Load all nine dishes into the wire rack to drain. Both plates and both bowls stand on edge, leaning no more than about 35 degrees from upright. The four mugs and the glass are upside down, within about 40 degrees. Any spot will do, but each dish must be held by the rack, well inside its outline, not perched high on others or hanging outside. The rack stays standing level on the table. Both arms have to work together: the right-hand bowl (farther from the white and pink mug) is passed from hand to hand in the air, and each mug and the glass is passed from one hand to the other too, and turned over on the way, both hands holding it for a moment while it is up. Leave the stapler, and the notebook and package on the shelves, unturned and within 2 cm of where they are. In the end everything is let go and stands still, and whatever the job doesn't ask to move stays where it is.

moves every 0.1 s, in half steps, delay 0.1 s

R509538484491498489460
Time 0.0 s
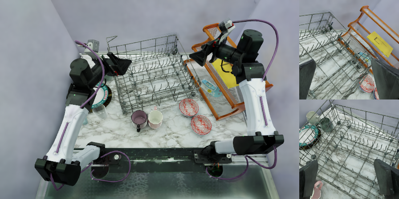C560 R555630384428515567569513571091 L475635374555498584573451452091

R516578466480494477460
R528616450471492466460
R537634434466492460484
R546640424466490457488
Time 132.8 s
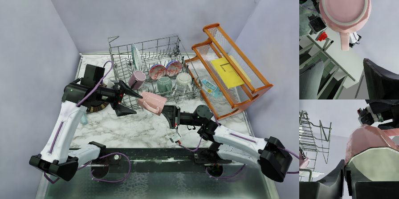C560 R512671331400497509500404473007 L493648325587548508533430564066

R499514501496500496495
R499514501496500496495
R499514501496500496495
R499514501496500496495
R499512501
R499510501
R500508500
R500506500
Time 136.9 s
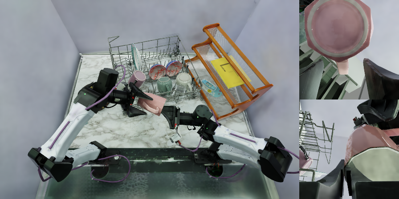C560 R512672331400499509499403474007 L503655327586549510533429562066

L503498497499498499460
L500498500500498500460
L499498499500498500472
L499498499500500500476
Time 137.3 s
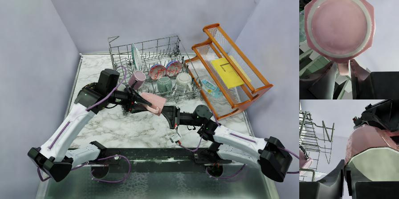C560 R512672331400499509499403474007 L504655326586549510533429562020

L499496499500500500485
L499496499500500500485
L499496499500500500485
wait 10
R500502500500500500523
R500502500500500500523
R525520490494500495520 L475502507506504505490
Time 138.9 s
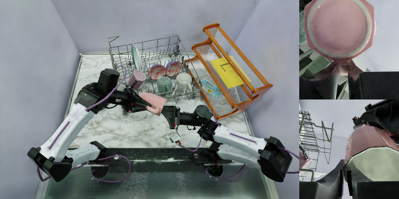C560 R512671331400497509500404473017 L504655326586551510534430563015

R548548479486500485500 L453498520516508509490
R579538487468508493532 L449494554534508525490
R592526496452514500532 L457492579548508540490
R582520522435524507523 L478488585557514548490
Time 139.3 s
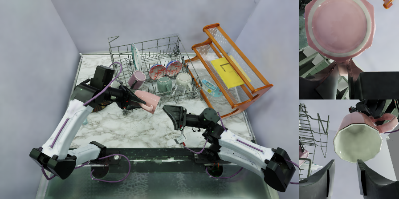C560 R521669330401493514503404472048 L497655331580558514539431561015

R566528543421530508500 L485490586561516552490
R550536555414530509500 L492498587560518553490
R548530567413534511500 L495504590560518556490
R552506568419538516500 L504518592557520559490
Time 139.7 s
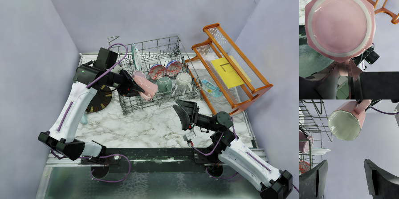C560 R532666334405488529511401494060 L496652344566571525559430541015

R556486563423540520500 L506526599555520562490
R556484560425540524500 L506536604553518563490
R557490559426540526500 L504540610552518565490
R559498557425540527500 L501542610551516566490
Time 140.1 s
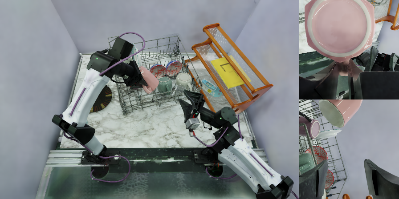C560 R540661344414489550524405519060 L499657356547581535580444521015

R560500556427540528500 L500540612551516566490
R559502555427540528500 L508540609549514562490
R558504552428540530500 L516542602548514561490
R560500547430540531500 L530556578540516554490
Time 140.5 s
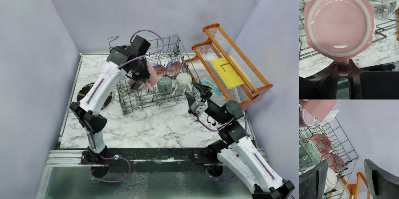C560 R549656352427492567542417537060 L501666368526586544595469504015

R559498545434540532500 L543568557534516546490
R555498538439538529500 L531564538526512534490
R549496532446536527500 L511562526518506524490
R540496522456528522500 L498540530516500515490
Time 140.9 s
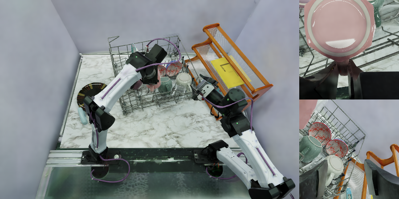C560 R556652361441502581561436546060 L507677371512587548599491492015

R535498518466524518500 L494514534517496507490
R525508508472514510500 L495488536520496502490
R514512499479508506500 L498482536521496500490
R507512495483504504500 L496484531518498500490
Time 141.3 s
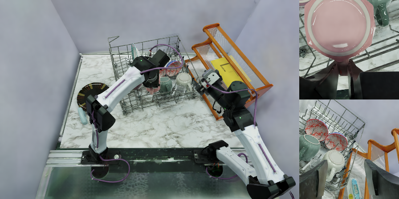C560 R561650364450507586571446546060 L507683371509588547599495491015

R504510493487502502500 L496484531518498500490
R504506493489502501500 L496486526516498500490
R504506493489502501500 L496488520513498501490
R502506494490500499500 L495488512508498499490
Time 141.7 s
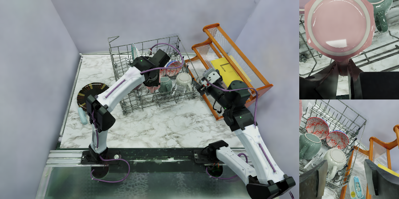C560 R561651364451509587572449546060 L508682374508585552600496491015

R501508496493500499500 L496490504
R501512499493500499500 L494490500
R500508500 L496492499
L497496497
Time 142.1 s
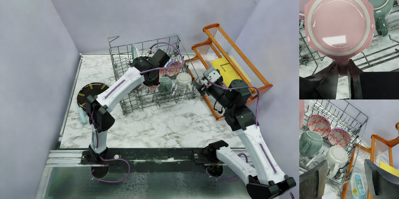C560 R561652363451512586572450548060 L507681375508583555600496491015

hold
R500494500 L503504497
R500494500 L503504497
R500494500 L503504497
R500494500 L501504499
R500494500 L501504499
R500494500 L501504499
R500494500 L501504499
R500494500 L501504499
R500496500 L501504499
R500496500 L501504499
R500496500
L501504499
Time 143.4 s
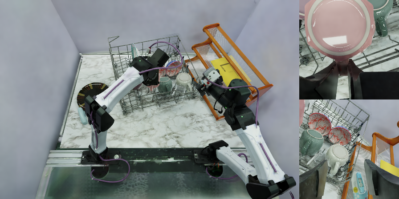C560 R562652364451513586572451548060 L507681375508583555600496492015

L501502499
L501504499
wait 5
L502508504501500499490
L503514508
L504528511501500496490
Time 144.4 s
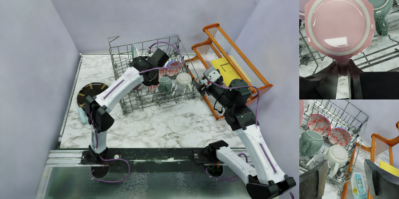C560 R562652364451512587573450548060 L507682375508584554600496491015

L505532515501500493490
L504550520498500490490
L504554522495500488490
L504558522494500486490
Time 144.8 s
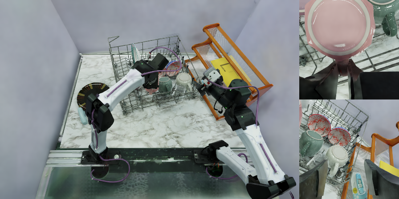C560 R562652364451512587573450548060 L506691375506587550600497492015

L506552521495502488490
L511542518498502487490
L511536515498504490490
L511532515497504492490
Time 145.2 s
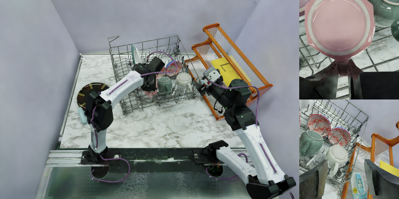C560 R562652364451512587573450548060 L505701376508589545600494494015

L508530515497504492490
L506530514497502495490
L504530511
L503530508
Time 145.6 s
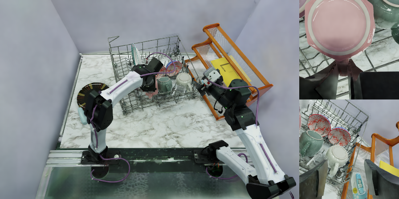C560 R562652364451512587573450548060 L505704376511589543599491494015

L503528508496502499490
L503528508
L502528510
L502526510496502499490
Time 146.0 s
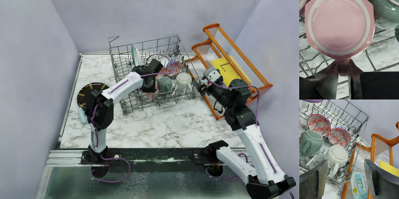C560 R562652364451512587573450548060 L505707376511590542599491494015

L502520507
L502516507
L503512508
L503510508
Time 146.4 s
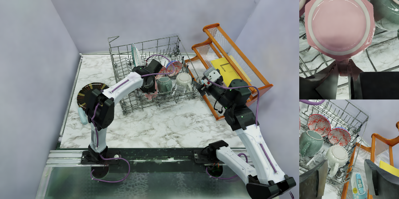C560 R562652364451512587573450548060 L505708377511591540599490494015

L503510508
L502508507
L502504504
hold
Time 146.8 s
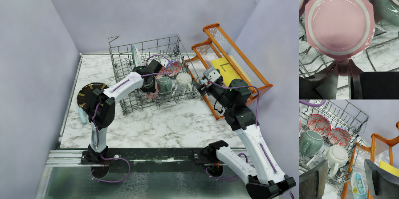C560 R562652364451512587573450548060 L505710377512591540599490493015

hold
hold
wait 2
L500498500500500500514
L500500500500500500513
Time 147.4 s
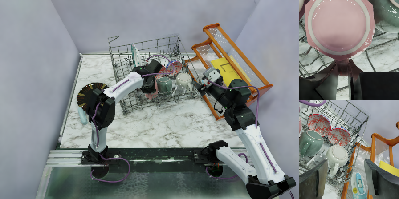C560 R562652364451512587573450548060 L505710378512591540599490493015

L493480483497500503512
L482462463493500507500
L476440452493498507500
L474416448496498507500
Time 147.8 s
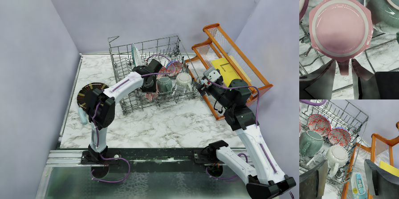C560 R562652364451512587573450548060 L505709377512591540599490493027

L476384470509512508500
L475364492519526512500
L450360499527536518500
L422364495531540525500
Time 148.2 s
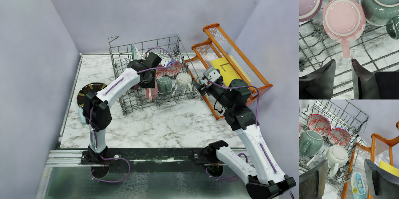C560 R562652364451512587573450548060 L504692378514587546599490487027

L387380477530542529500
L365386471532542531500
L352404462532542534500
L351432448528544538500
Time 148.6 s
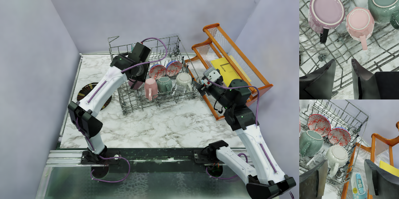C560 R562652364451512587573450548060 L490672377518578560595502469027

L358462443527546542500
L365478447529548542500
L374514447530548545500
L382542449530548545500
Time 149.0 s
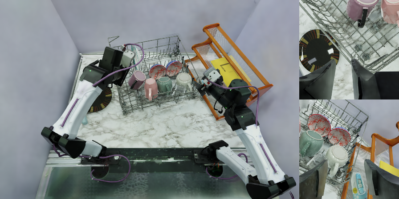C560 R562652364451512587573450548060 L465663369515571569586525456027

L401578452527548548500
L417598461525548547500
L433612473524546548500
L441618482523544547500
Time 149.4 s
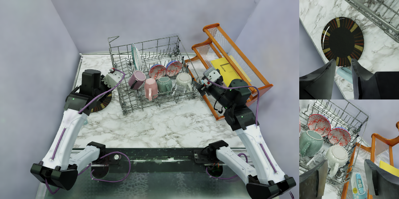C560 R562652364451512587573450548060 L445676358512565575570549447027

L450622493524542548500
L455622500524540548500
L461626508524536548500
L464626513523532547500
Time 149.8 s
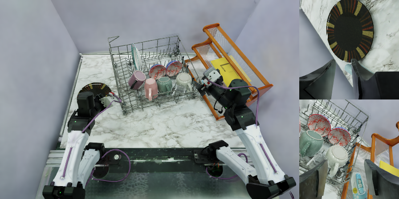C560 R562652364451512587573450548060 L433697353508560580549567445027

L475624513515528540500
L482616511511524533500
L492586512507520522500
L498568509501516514500
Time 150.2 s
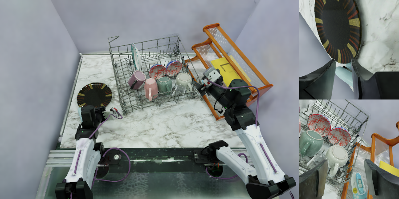C560 R562652364451512587573450548060 L427720352503559580529576442027

L505534510502512507500
L509512511504510501500
L510504506504508498500
L513510501500506497500
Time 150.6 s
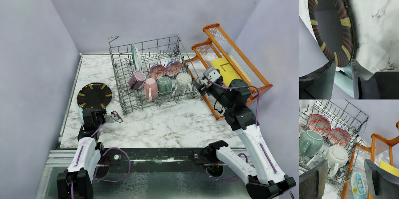C560 R562652364451512587573450548060 L426724353502558581523579443027

L512518495496504496500
L512522492494504495500
L511520491493504496500
L509516492493504496500
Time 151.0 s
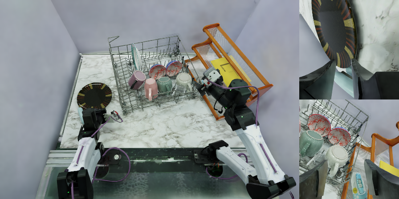C560 R562652364451512587573450548060 L426724354503557582522580444027

L508508497
L504508496
L501506496
L500502497
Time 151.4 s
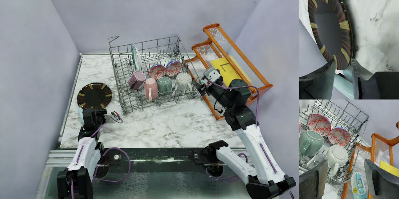C560 R562652364451512586573450548060 L427726353505558581522578442027

hold
hold
hold
L500496503
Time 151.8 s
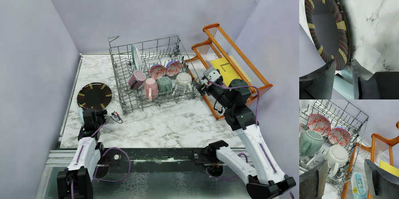C560 R562652364451512586573450548060 L427726353505560580522577441027

L500494503
L499494504
L497494503
L497494503
L499494504
L500494503
L499494504
L499494504
L497494503
L496492510506500500500
L497492516507500501500
L497496521510500501500
L496500523509500502500
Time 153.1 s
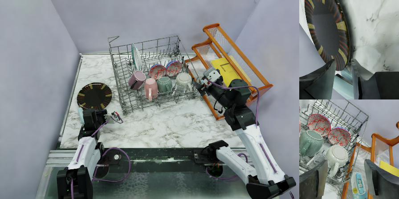C560 R562652364451512586573450548060 L427727353505560580522577441027

L494504524509500502500
L493508523507500501500
L493510520507500501500
L491510519507500501500
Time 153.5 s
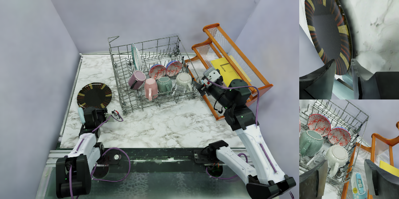C560 R562652364451512586573450548060 L427728356505560580522578441027

L491508519510500501500
L493510517508502499500
L493512517507502501500
L494512513507502501500
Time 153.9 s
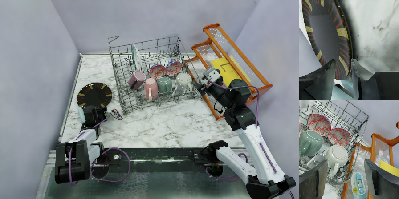C560 R562652364451512586573450548060 L425731359505560580523577441027

L496506510507502501500
L495504509507502501500
L495506506
L496512504
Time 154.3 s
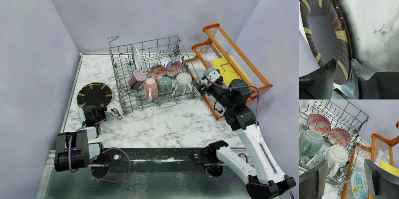C560 R562652364451512586573450548060 L425733361505559580523578441027

L497512503500502500500
L497510503
L499510499
L498510496
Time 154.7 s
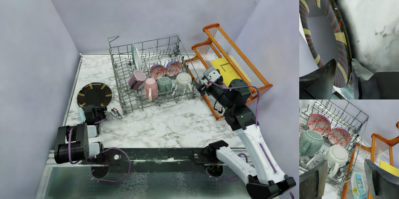C560 R562652364451512586573450548060 L424734363505559581522578442027

L498508493
L499508492
L499510492
L499510492
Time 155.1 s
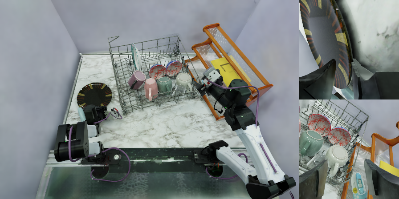C560 R562652364451512586573450548060 L424734363505558581522579442027

L499510492
L499510492
L499508492
L499508492
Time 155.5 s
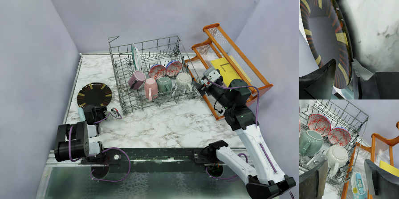C560 R562652364451512586573450548060 L424734363506558581522579443027

L499510492
L499510492
L501508493
L499508492
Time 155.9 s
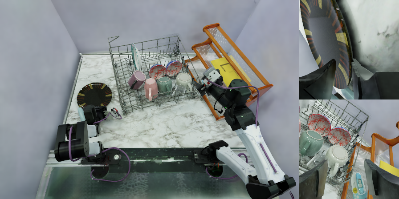C560 R562652364451512586573450548060 L424734363506558581522579443027

L499508492
L501508493
L501508493
L501508493
L501508493
L501508493
L501508493
L501508493
L500508494
L500508494
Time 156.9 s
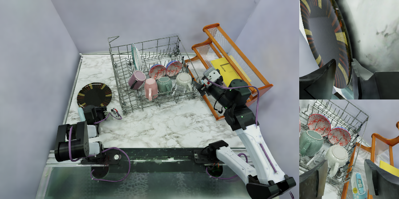C560 R562652364451512586573450548060 L424734363506558582521579443027

L501508496
L508508488497498500485
L512508481499498499485
L510510480499498499477
L508504491501498499487
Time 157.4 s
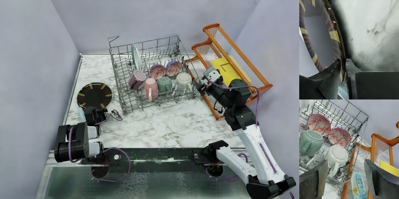C560 R562652364451512586573450548060 L424735361505559581522578442010

L507506495500500497493
L505506497498500496493
L506504500498500496493
L507506498
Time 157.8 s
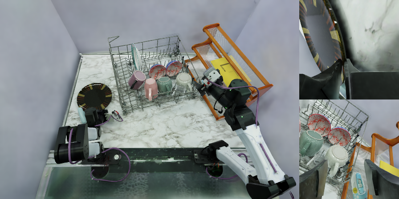C560 R562652364451512586573450548060 L424735360504558581521579443008

L507506498
L507506498497500495493
L505506497497500495493
L504506498497500495493
L506506500
L506504500
L504502501
L504500501
L504502501
L506508487490500494493
L508512475480500493493
L510500471475500492493
L510488471474500490493
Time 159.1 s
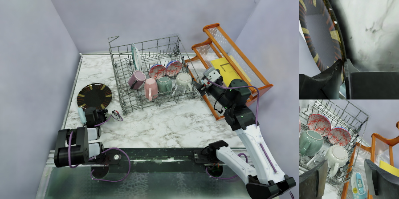C560 R562652364451512586573450548060 L425735359504560580522578441008

L510470474475502492493
L509456478476504494493
L509444481473506492493
L506432487471506493493
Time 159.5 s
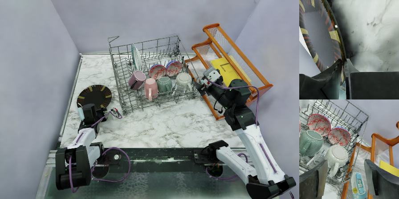C560 R562652364451512586573450548060 L426730356507568573528569434008

L504418496470508492493
L501410501468508491493
L498404506465508488493
L496402510464510489493
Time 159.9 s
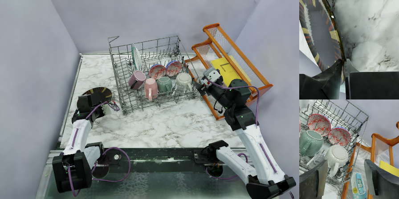C560 R562652364451512586573450548060 L427719354513580559533553422007

L494402513465510488494
L495406512462512488494
L495410509462512485494
L495412509462512485494
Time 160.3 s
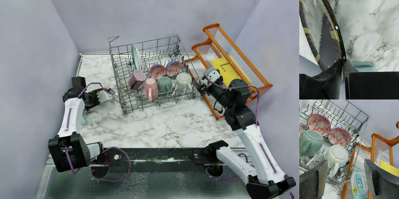C560 R562652364451512586573450548060 L427707357520590539539529413007

L494416513465514485494
L494418516468514485494
L494414522479506484494
L496408526491498484494
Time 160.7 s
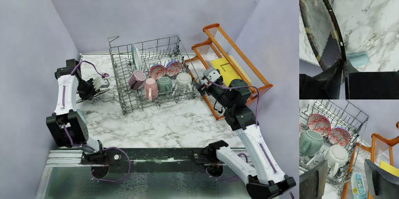C560 R562652364451512586573450548060 L425696361528594518542505409007

L501396523507486483494
L503386524520474483495
L511386521527464481500
L514386526533458481500
